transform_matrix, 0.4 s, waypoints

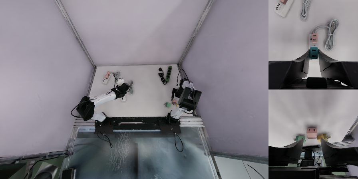R 206 -407 52, -2 0 -100, -28 -96 0, 63. L 292 146 117, 75 15 -64, 18 -98 -2, 26. Camera -190 -9 958, 50 3 -86, 0 -100 -4
right matrix: 0.959 -0.281 -0.023 0.206 -0.281 -0.960 0.005 -0.407 -0.023 0.002 -1.000 0.052; gripper: 0.063
left matrix: 0.636 0.183 0.749 0.292 0.106 -0.983 0.150 0.146 0.764 -0.016 -0.645 0.117; gripper: 0.026

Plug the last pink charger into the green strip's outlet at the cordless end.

right matrix: 0.958 -0.287 -0.002 0.214 -0.287 -0.958 -0.002 -0.407 -0.001 0.002 -1.000 0.030; gripper: 0.064
left matrix: 0.642 0.175 0.747 0.300 0.108 -0.985 0.138 0.144 0.759 -0.008 -0.651 0.109; gripper: 0.011
